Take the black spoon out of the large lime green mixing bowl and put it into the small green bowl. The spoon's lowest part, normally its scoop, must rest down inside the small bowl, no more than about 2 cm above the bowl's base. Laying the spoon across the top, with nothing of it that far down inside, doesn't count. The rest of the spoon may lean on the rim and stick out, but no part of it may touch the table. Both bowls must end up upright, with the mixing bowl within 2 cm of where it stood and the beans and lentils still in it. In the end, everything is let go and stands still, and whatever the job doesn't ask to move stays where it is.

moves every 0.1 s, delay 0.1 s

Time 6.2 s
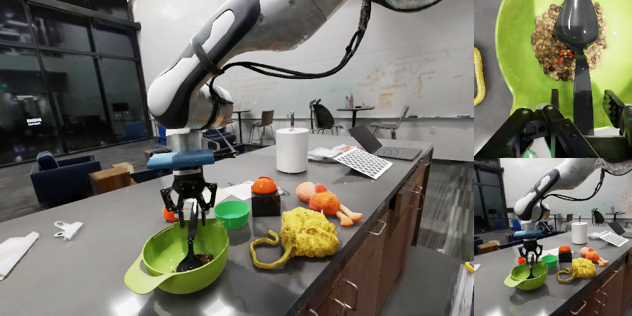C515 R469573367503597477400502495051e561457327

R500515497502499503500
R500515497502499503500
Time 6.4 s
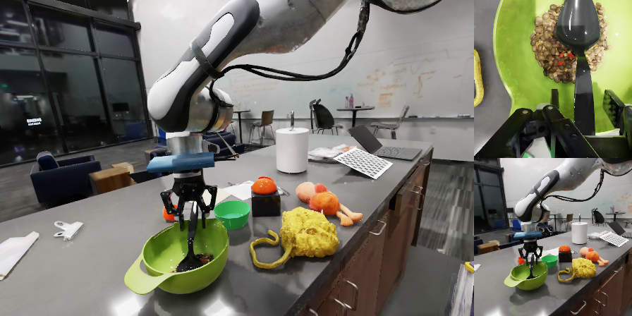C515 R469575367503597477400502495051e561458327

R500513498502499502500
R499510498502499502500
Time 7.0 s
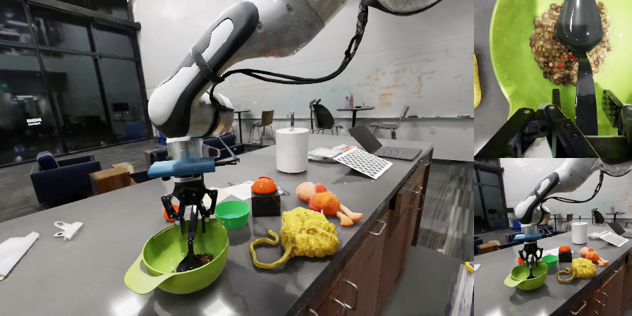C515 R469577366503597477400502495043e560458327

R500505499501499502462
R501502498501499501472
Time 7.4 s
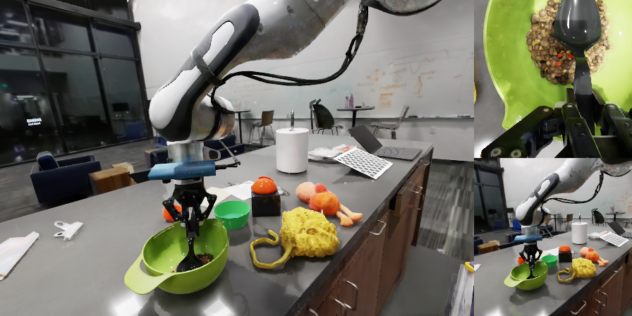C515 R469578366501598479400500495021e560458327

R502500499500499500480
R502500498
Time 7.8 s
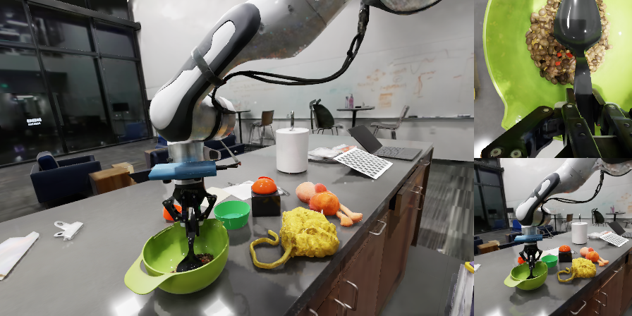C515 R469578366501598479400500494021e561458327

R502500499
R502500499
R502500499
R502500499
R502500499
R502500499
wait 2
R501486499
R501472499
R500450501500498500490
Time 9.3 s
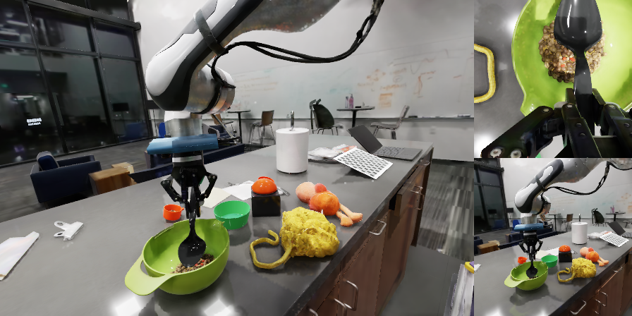C515 R471561366504597478401501488021e565454323

R507463572500484501490
R510483585500483500490
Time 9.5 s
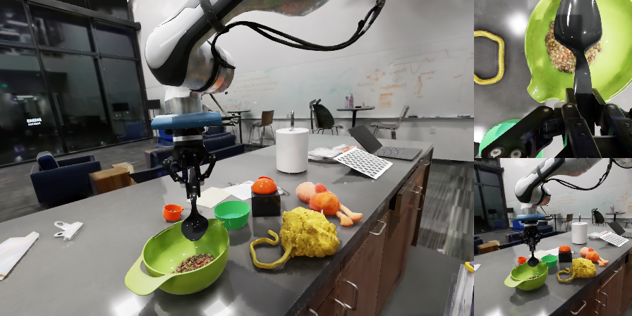C515 R472552371504597478402499480021e567453323

R509495591500482499490
R506502592500482498490
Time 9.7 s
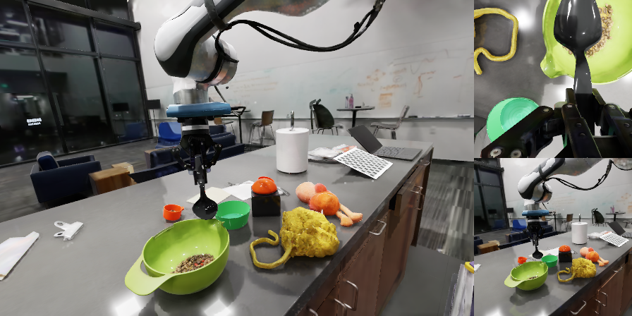C515 R476548381505597477404498471021e566455327

R504504593501482498490
R504509592501482498490
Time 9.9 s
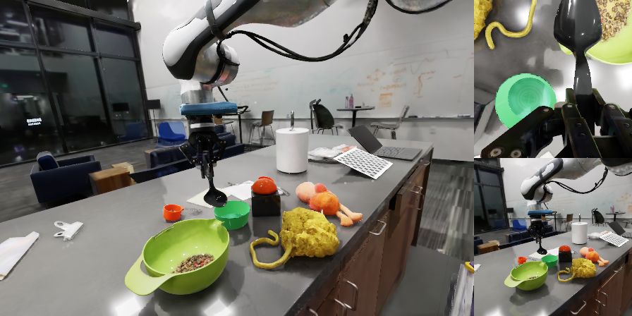C515 R478549392507597477407498462021e563459332

R504514591501482499490
R503523578501487499490
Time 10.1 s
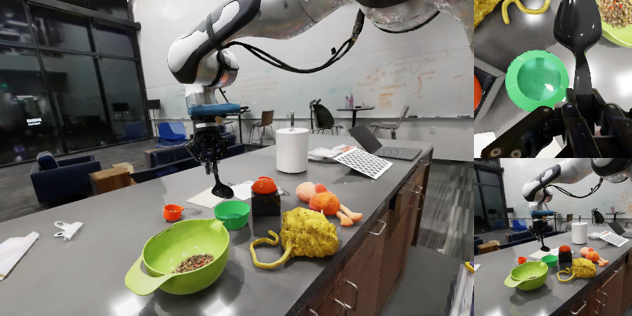C515 R479550403510597478411498454021e560464339

R501531565501492499490
R499530546502496498490
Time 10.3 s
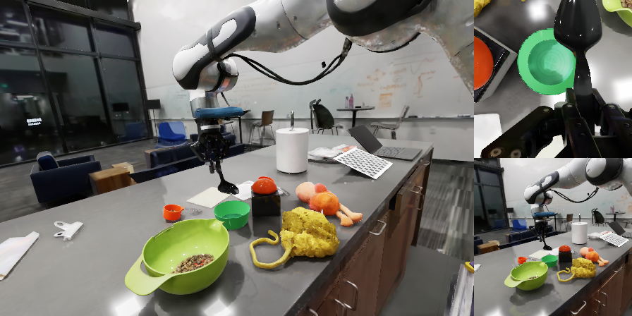C515 R481554413511597477415497448021e558470345

R497525532503498498490
R497513523503499498490
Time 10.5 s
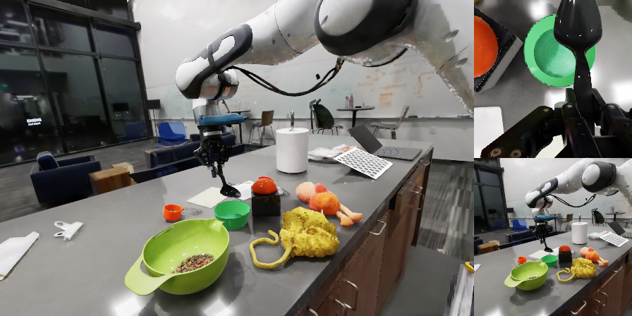C515 R481559417511597477416497446021e556474348

R497504520504499499490
R497498519504499499490
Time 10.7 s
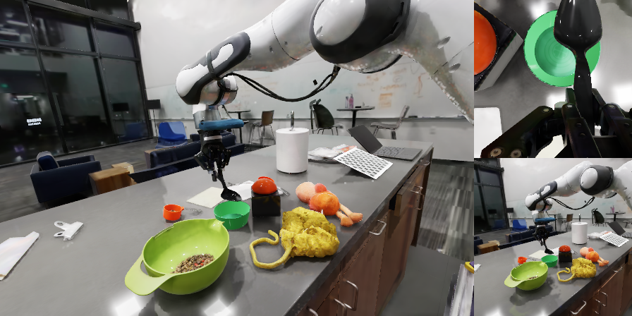C515 R481562418512596476416497446021e555476349

R498497518504500499490
R498498517504500499490
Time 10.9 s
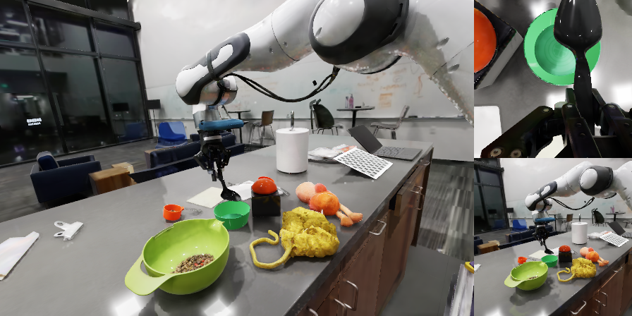C515 R480562418512596476416497445021e555476350

R499499516504500499490
R499499514503500499490
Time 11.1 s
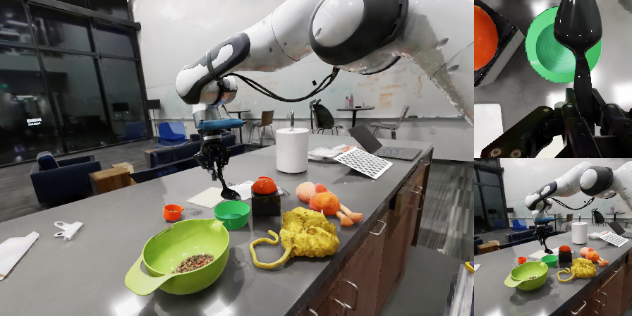C515 R480562420512597477417497445021e555477350

R498498511
R498497507
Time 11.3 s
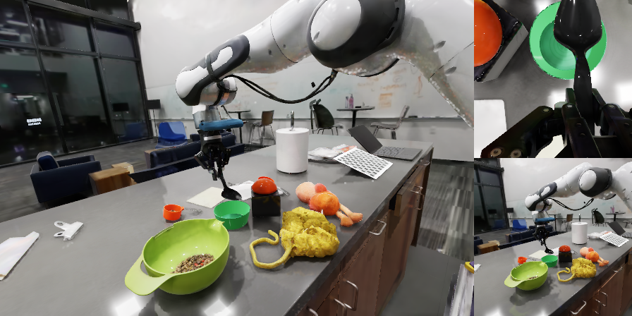C515 R480562421513597479417499445021e554478350

R498497503
R499498500
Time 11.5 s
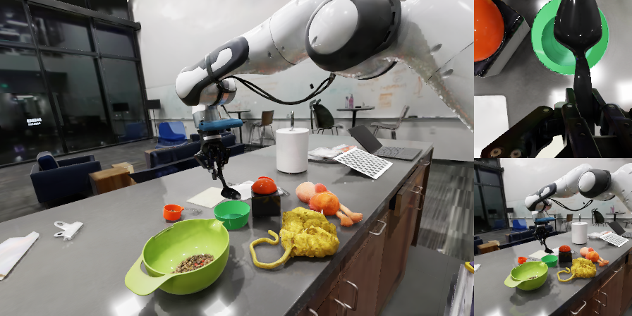C515 R480562423513597480417499445021e554479351

hold
R500499498
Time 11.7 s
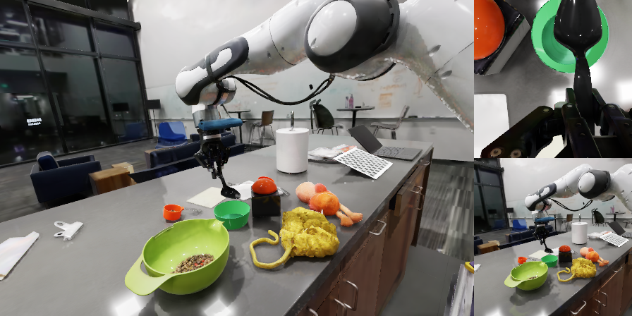C515 R480562423512597480417499445021e554479351

R500500498
hold
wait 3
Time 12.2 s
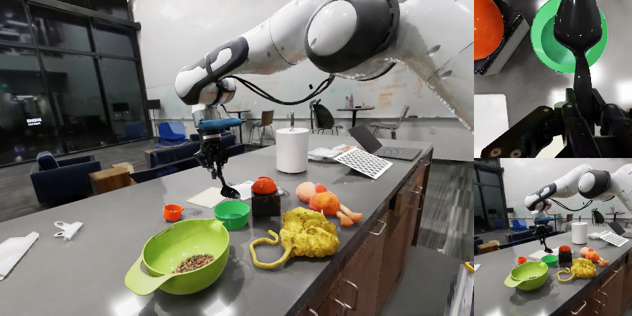C515 R480561423513597480417499445021e554479351

hold
hold
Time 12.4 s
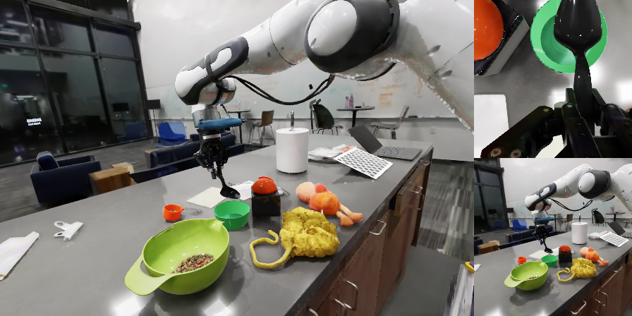C515 R480561423512597480417499445021e554479351

R500515502
R500529505
R499538507
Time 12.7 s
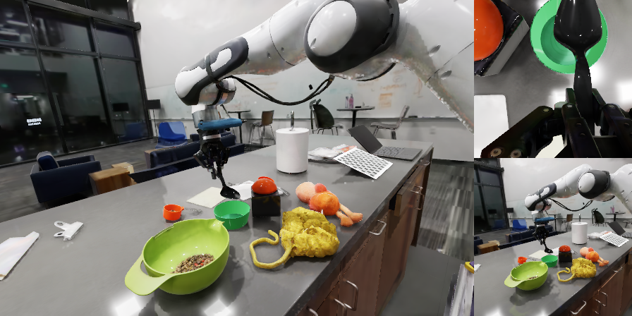C515 R480563423513597479416499445021e553480352

R497535508
R497532508
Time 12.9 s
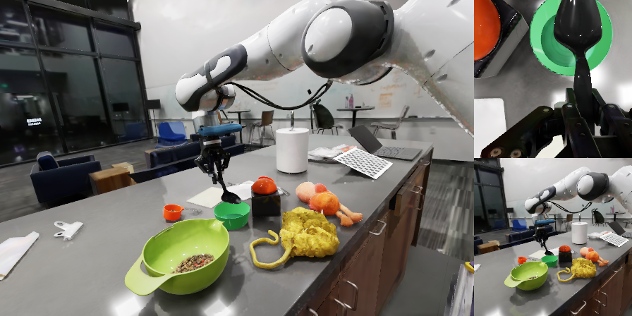C515 R480568423514597478416500445021e553481353

R498526507
R498522506502499502490
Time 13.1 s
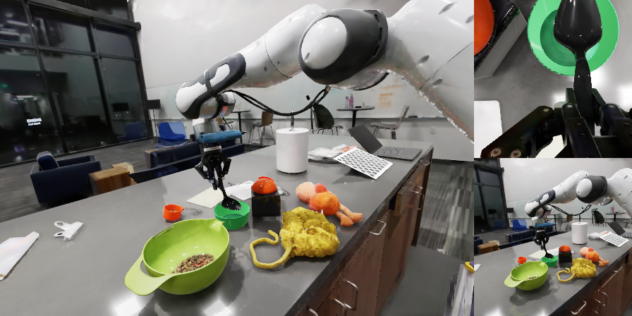C515 R480573423514596478416500445021e552484354

R499519505502499502490
R500517505502499502490
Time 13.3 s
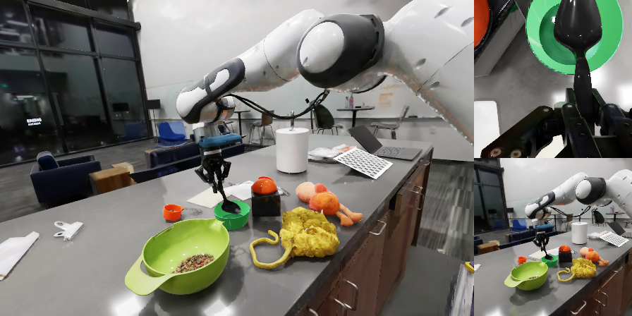C515 R479575424514596478416500445021e551485354

R500515504
R501514504
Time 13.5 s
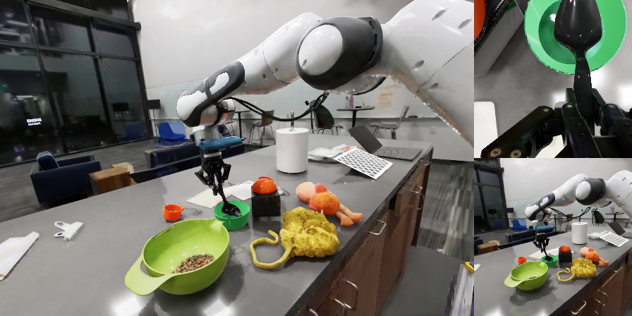C515 R479578424514597478416500445021e551485354

R501513504
R501513504
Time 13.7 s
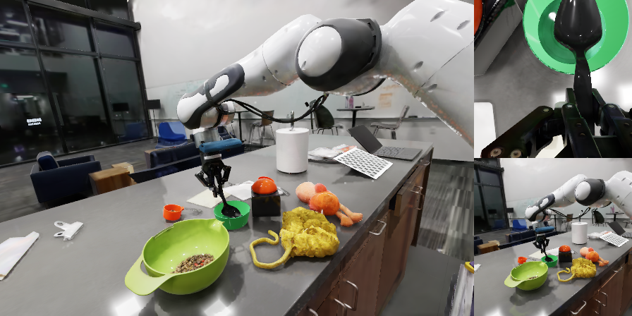C515 R479579424514597478416500445021e551486355

R501512504
R501510504
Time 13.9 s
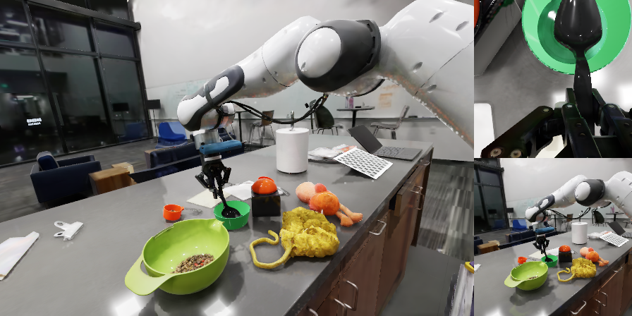C515 R479581424514597478416500445021e551486355

R501507504
R501505504
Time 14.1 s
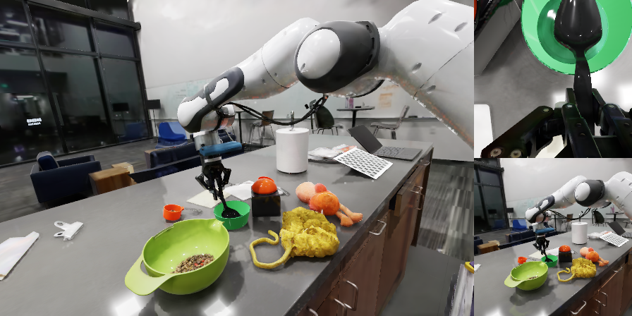C515 R479582424514597478416500445021e551487355

R501504504
R502503503
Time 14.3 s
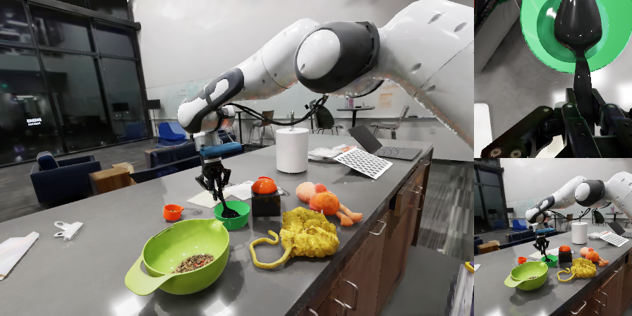C515 R479582424513597479416499445021e551487355

R503501502
R503499500
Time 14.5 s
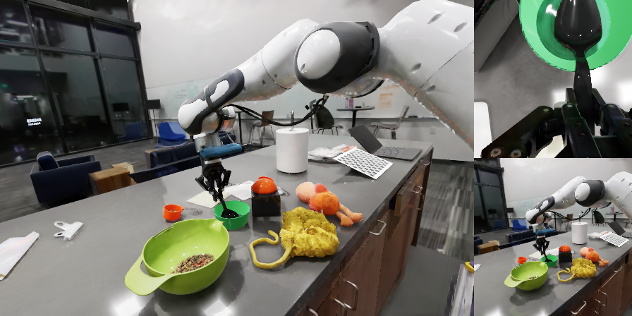C515 R479583425513597479416499445021e551487355

R503497499
R502496499
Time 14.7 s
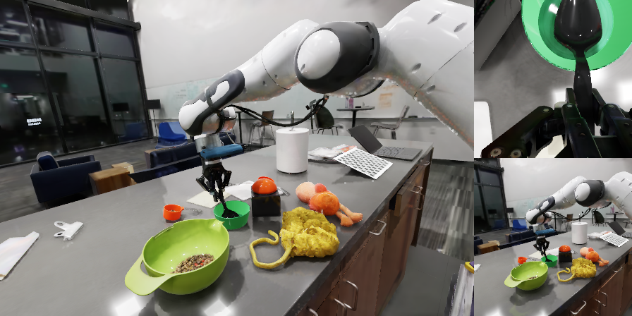C515 R479584425513597480417499445021e551486355

R501496499
R501498499
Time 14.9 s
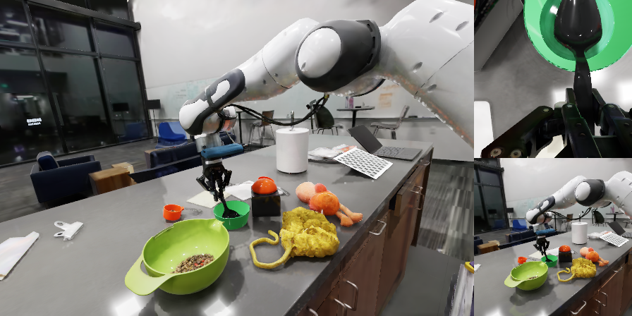C515 R479583425513597480417499444021e551486355

R500499499
hold
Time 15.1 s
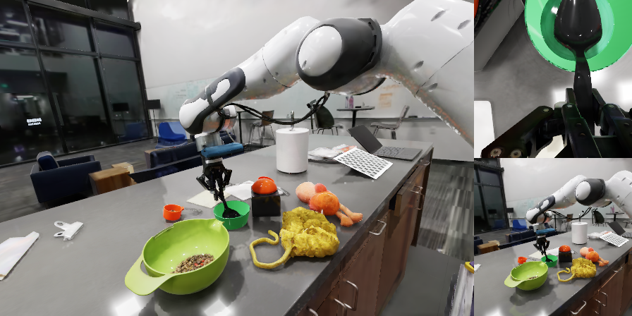C515 R479583425513597480417499444021e551485355

hold
hold
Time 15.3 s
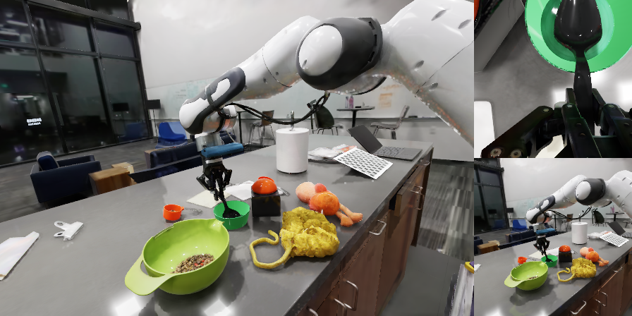C515 R480583425513597480417499444021e551485355

R499501500500501500530
R499500500500501500530
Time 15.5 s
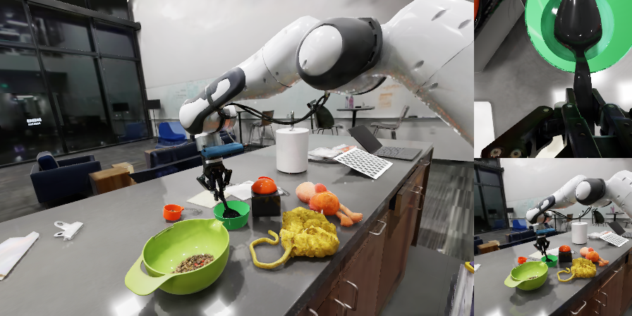C515 R480583425513597480417499444021e551485355

R499500500500501500530
R499500499500500500521
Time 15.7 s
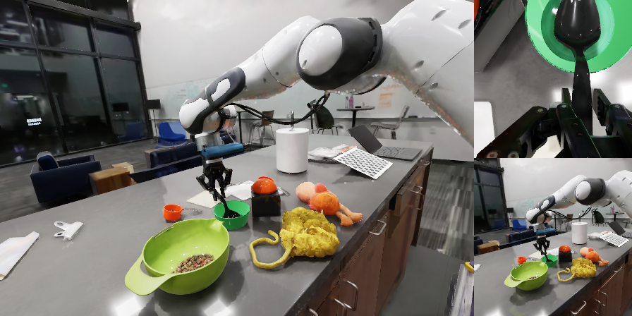C515 R480583425513597480417499444034e551485355

R499500499500500500512
hold
